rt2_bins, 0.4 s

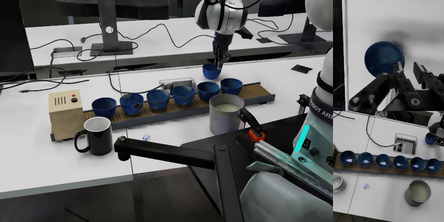R 727 -146 85, 16 -2 -99, -98 6 -17, 25. Camera -384 528 667, 79 -30 -54, -36 -93 0

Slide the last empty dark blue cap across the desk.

0 129 128 127 128 128 128 182
